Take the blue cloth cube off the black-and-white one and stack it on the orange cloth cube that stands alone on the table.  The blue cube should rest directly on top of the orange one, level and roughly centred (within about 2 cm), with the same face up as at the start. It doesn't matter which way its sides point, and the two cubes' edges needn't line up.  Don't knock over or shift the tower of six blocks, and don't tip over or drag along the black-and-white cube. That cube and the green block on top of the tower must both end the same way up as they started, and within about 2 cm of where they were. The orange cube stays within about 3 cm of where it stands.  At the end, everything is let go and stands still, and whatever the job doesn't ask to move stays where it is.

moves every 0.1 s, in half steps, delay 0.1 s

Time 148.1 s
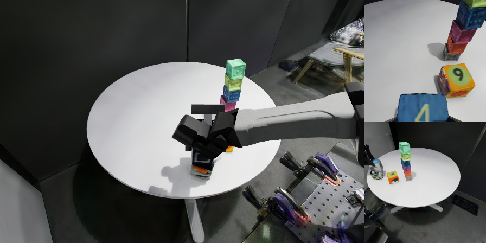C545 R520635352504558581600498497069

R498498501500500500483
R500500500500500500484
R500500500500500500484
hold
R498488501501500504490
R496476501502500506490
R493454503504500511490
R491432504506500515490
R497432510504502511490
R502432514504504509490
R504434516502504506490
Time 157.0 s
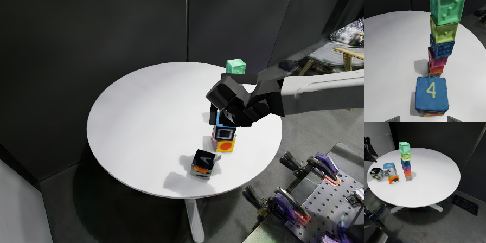C545 R538617362503557582600502494074

R493478488504506500500
R493478492505506502500
R495480498505504502500
R497486499504504500500
R498486501
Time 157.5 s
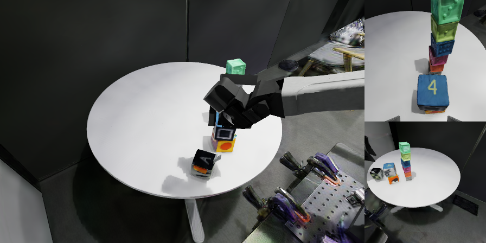C545 R537616360503557582600503494074

R498486501
R496488500
R496492500
hold
hold
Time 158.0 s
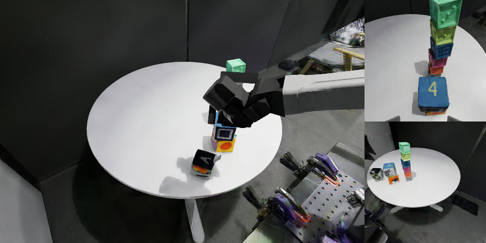C545 R537614360504555583600503493074

R500504500
R500504500
R500504500
R500504500
R500504500
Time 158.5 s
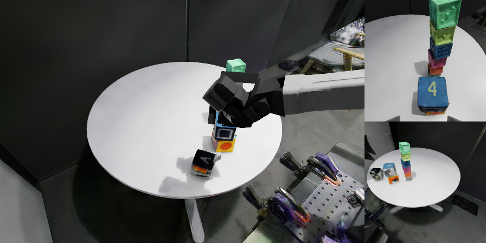C545 R537614360505555583600503492074

R500504500
R500504500
R500504500
R500504500
R500504500
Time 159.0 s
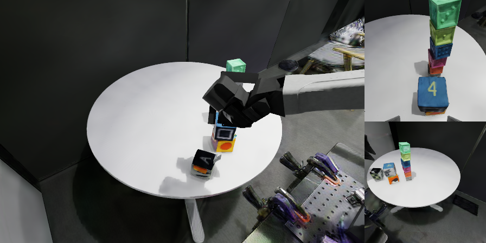C545 R537614360505555583600503492074

hold
R500504500
R500504500
hold
R500504500
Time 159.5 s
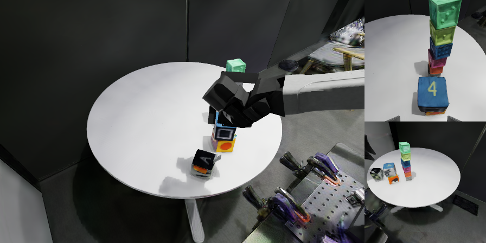C545 R537614360505555583600503492074

done
